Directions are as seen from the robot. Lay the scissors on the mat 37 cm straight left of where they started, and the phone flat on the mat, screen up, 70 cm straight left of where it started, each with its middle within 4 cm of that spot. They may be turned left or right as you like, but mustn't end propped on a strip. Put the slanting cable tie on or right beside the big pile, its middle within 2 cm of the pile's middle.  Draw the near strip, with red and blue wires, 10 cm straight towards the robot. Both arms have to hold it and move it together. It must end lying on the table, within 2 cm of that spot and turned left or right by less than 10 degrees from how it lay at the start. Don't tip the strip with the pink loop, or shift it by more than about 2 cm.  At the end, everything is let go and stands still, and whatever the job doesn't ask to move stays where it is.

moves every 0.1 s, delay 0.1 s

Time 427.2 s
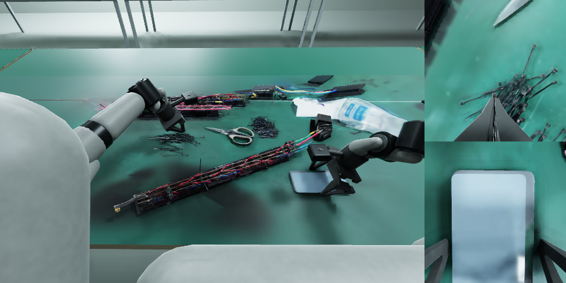C544 R575629337458591501502500600083e621536264 L474625389538591519545500411001e437563295

R499496500500500500460 L500503500
R500492500500500500460 L500507500
R500485501501500500460 L500506500500500500514
R499481501 L499504500500499500513
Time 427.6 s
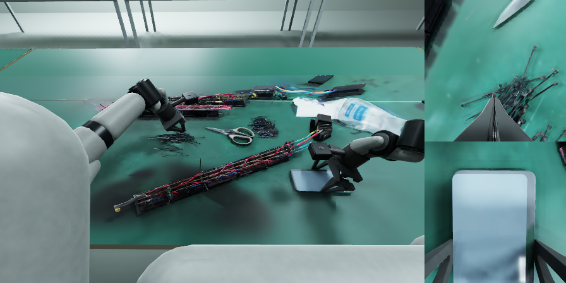C544 R576627337458591501504500600076e622536263 L475625389538590519545500410002e437563295

R499473502 L499495500500499500510
R499466503 L499488499
R496459505e500472497 L499474500
R494457507503500503490e493437512 L497464500
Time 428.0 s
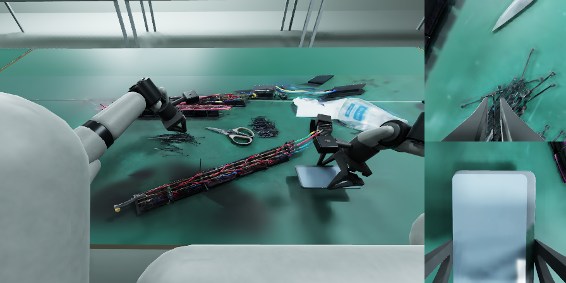C544 R577618337459591500503501600076e623539257 L475623390538590519544501410012e437562295

R497466497e489410521 L497452499e489478501
R500469495e486402522 L498444499e487478502
R505461508504500498490e486420515 L497465500e489486502
R510465517507500495490e489458503 L495491498e492494502
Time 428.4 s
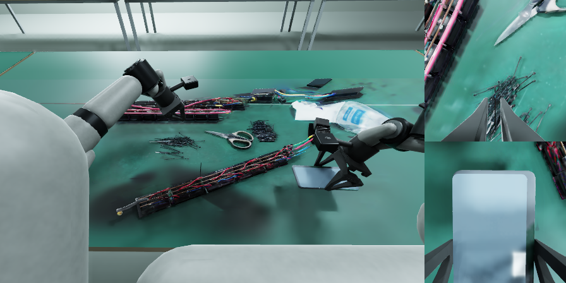C545 R574616333456590497503505600076e623534258 L474611389538590521545502410012e435562294

R502488506503499499490 L498505495e494501501
R499502497 L499505495e494502501
L499503496e494501501
R499498501 L498503497e494501501
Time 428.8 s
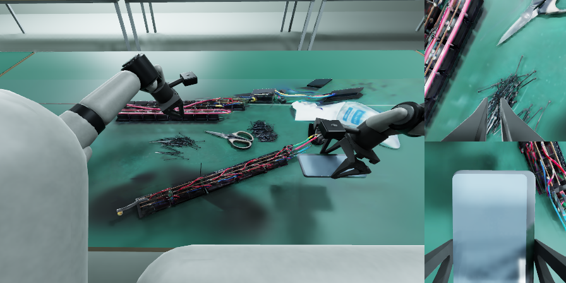C545 R575611336458591500502501600076e621525259 L474610389538590521545502411012e434560294

R499498501 L499502497e495501502
L499501498e495501502
Le495501502
Le496500503
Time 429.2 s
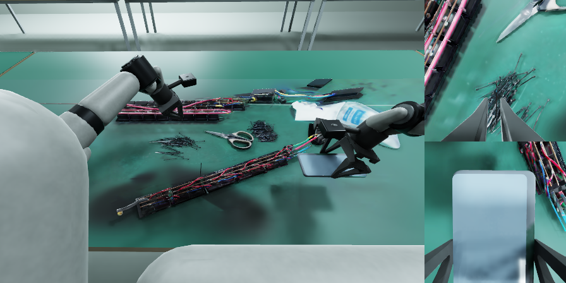C545 R575611336458591500502500600076e621525259 L473611388538590520546501411012e434560294

Le496500503
Le496500503
L500498501e496501503
Le496501503
L500498501e496500503
Le496500503
B501502506
B500505512
B500507516
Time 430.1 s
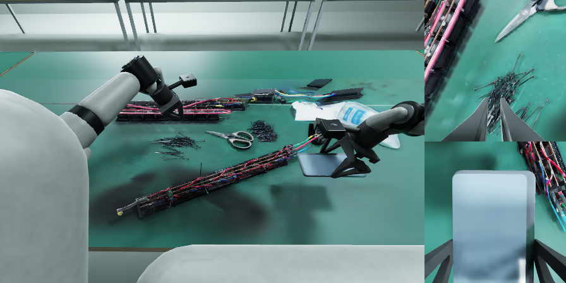C545 R575611336458591500502500600076e621525259 L473611388538590520546500411012e433560293

B499510519
B499510519
B499511519
B498511519
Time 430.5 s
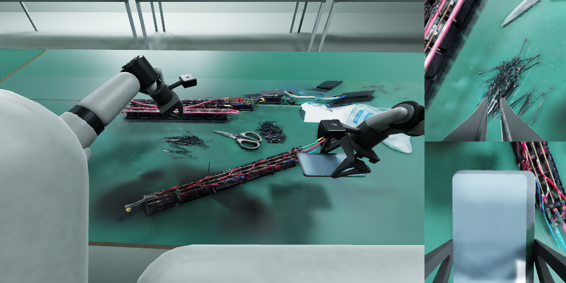C545 R574610337458591500501500600076e620524260 L472611388538590520546500411012e433559294

B498511518
B498511518
B498511518
B497511519
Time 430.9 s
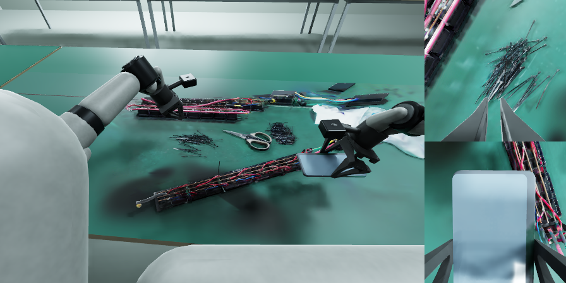C545 R573611339458591500501500600076e619525263 L471612391538590520546500411012e432561296

B497512519
B497512519
B498512519
B498511518
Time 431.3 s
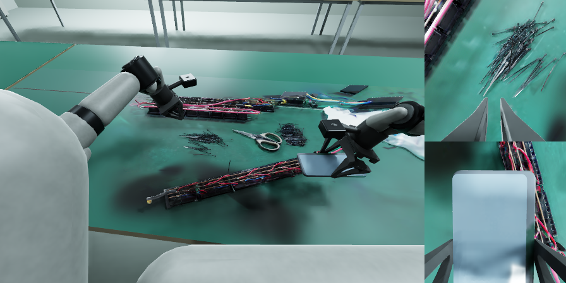C546 R574613336458591500502500600076e621527260 L473613388538590520546500411012e433562294

B498511518
B497511518
B497511518
B497511518
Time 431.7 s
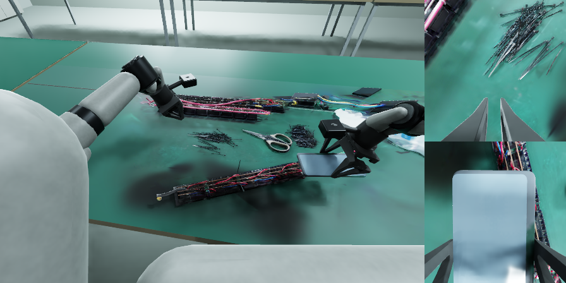C545 R574610337458591501502500600077e620524260 L473611389538590520545500411012e433559295

B498511519
B498511519
B498511519
B498511519
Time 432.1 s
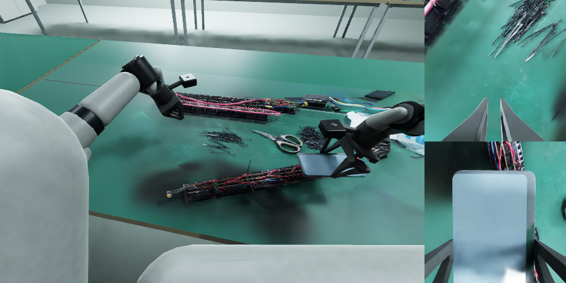C546 R578612333458591500501500600077e625526256 L476613384538590520546500411012e437562290

B497511518
B497511518
B497512518
B498512518
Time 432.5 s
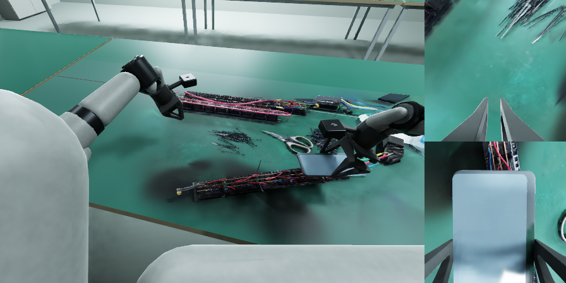C545 R576613337458591500501500600077e623527260 L475613387538590520546500411012e436562293

B498512519
B498511519
B498511519
B498511518
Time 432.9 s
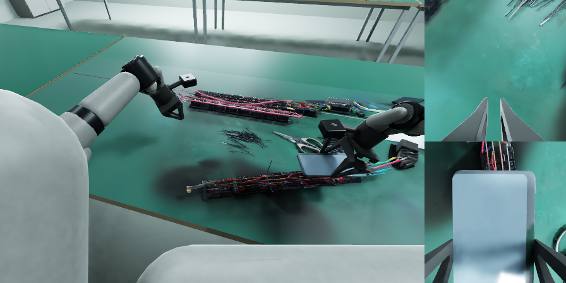C545 R573614336458591500501500600077e620528260 L471614387538590520546500411012e432563293

B498511518
B498512518
B498511518
B497512519
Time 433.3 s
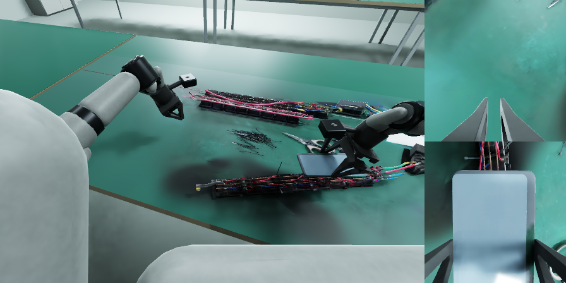C545 R573610338458591500501500600077e620524262 L471611389538590520546500411012e432560294

B497511519
B497512519
B498512518
B498512518
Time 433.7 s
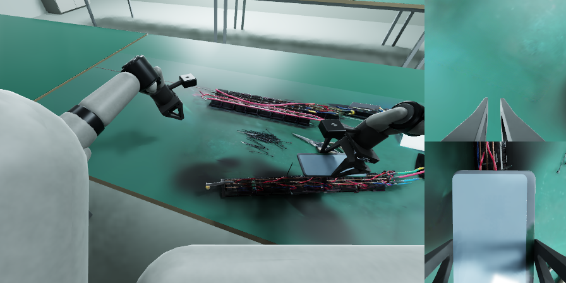C545 R572610338458591500502500600077e618525261 L471611390538590520545500411012e431560296

B498512518
B498511519
B498511519
B498511519
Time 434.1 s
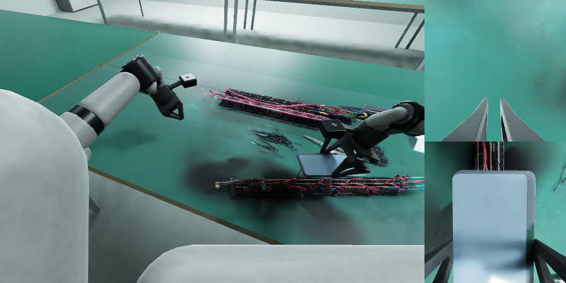C545 R575610339458591500500500600077e622524262 L472611389538590520547500412012e434560294

B498511518
B498512518
B498512518
B498512519
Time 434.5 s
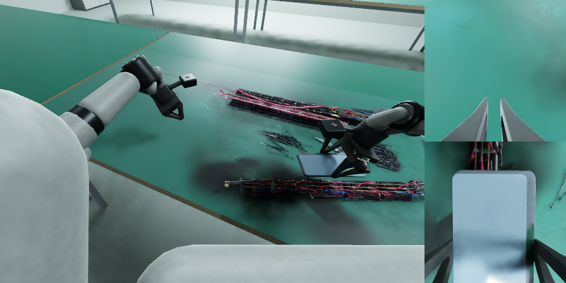C545 R573615338458591500502500600077e619529261 L471616390538590520545500411012e432565295

B498512519
B498511518
B498508513
B498505507
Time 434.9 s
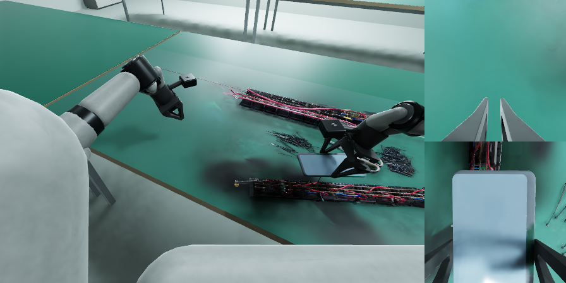C545 R572607339458591501502500600077e618522262 L471608392538590519545500411012e431557298

hold
hold
hold
hold
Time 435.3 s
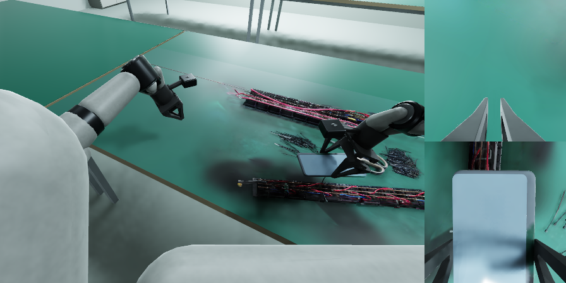C545 R578610339458591501502500600077e624525262 L477610392538590519545500411012e436559297

R491493504500502503490 L491499497501498499500
R482487509500504507490 L481499495503495497500
R472484512500505510490 L469501492504492496500
R467487510499505512490 L463506488503490496500
R466493508500504512490e501560497 L465508488503491496500e481512474
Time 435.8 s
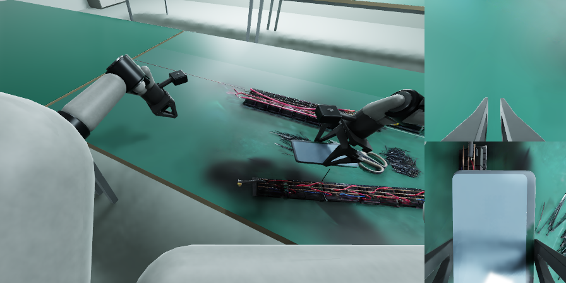C545 R572603345451587506509499600077e625533261 L470607391542587527551502414012e431561292

R462493513501505513490e494547506 L466511487503491496500e484510473
R463483521504505510490 L466506488504491495500
R464485524505507509490 L465504488504491495500
R462493519503507510490 L466506487504491495500
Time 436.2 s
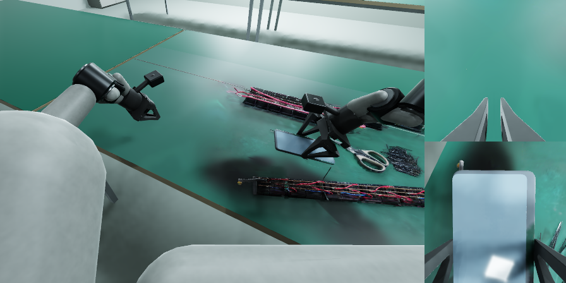C545 R559600349439579510517501598077e624550263 L457606387544582537562502421012e424564283

R463496518503507510490e485526513 L468508486503491495500
R464496518503507510490e483523514 L468508486503491495500
R470497518501507501490 L467507487504491495500
R471497516498507494490 L466506487505491495500
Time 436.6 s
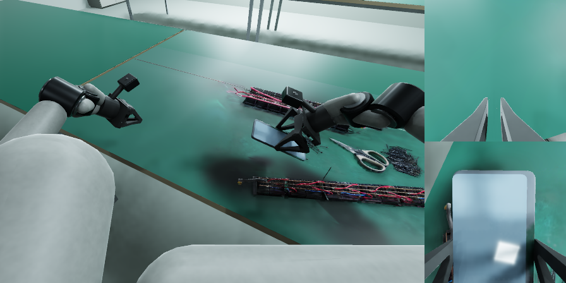C545 R545600355432571518527501596077e619561269 L443605383545576548572501430012e420569273

R476493514499505494490 L474507489503493496500
R477490516499505491490 L482508490501495497500e505509485
R477497516496507486490e471489539 L485504493502496497500e506508488
R469499516496507485490e462489544 L491501496502498498500e505504492
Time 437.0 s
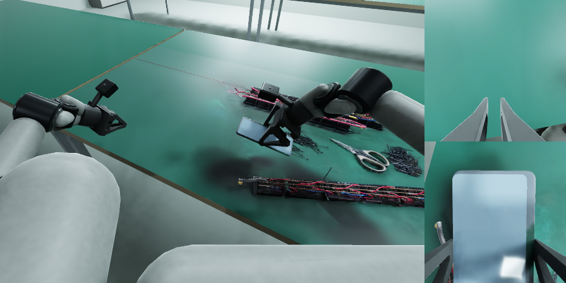C545 R536601359444581519537504593077e611562281 L432606380543571556579501438012e419574266

R466497520498507485490 L501504498e505501496
R466505519499506490490 L504504499e505500499
R465511516500504495490 L503503499e505499499
R471515512499504497490 L502502499e505499499
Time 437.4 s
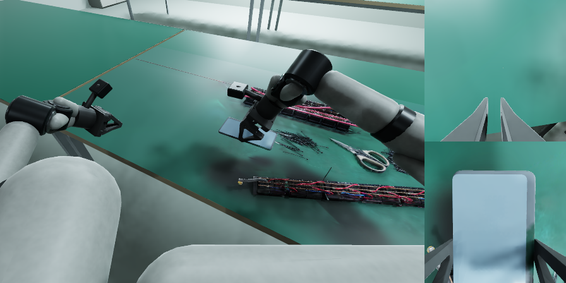C545 R525604366461590520546501589077e596561296 L430606379543570557580501439012e419575264

R473519511499503498490e470506511 L502502499e505499499
R471520512501502500490e471507508 L502502500e505499499
R471522512501502501490 L502501500e505499499
R470523510500502501490 Le505498499
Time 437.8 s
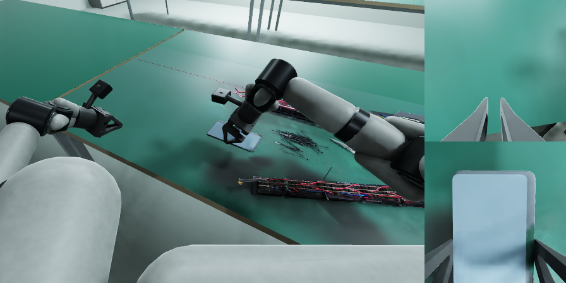C545 R516612372465591521551500586077e585565301 L431606379543570557579501439012e419575264

R470526509500502500490 Le504498499
R472524509500502500490 Le504498499
R479514505e478502501 Le504498499
R484511504500501501490e483500500 Le504498499
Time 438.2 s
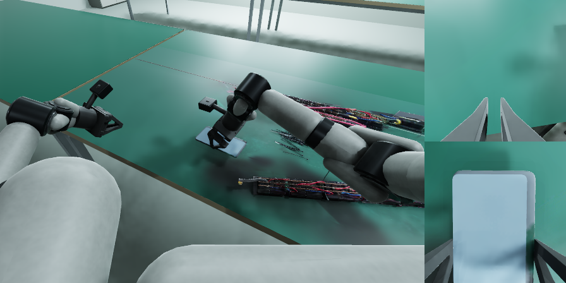C545 R507622376465591522554500584077e574569304 L431606379543570557579501439012e419575264

R487511506 Le504498499
R485511505 Le504498499
R486510503501500500490 Le504498499
R490508503e486501498 Le504498499
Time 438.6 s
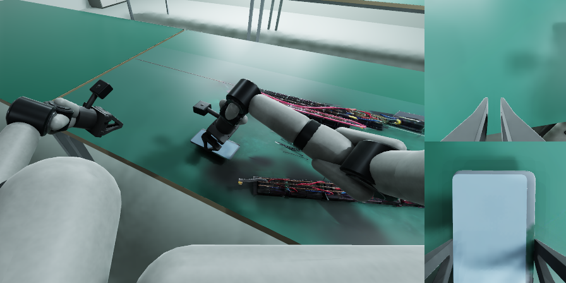C545 R503627378465591522556501583076e570570305 L431606379543570557579501439012e419575264

R492506501 Le504498499
R495507500e492500497 Le504498499
R495507501e492500497 Le505498499
R495508501e492500497 Le505498499
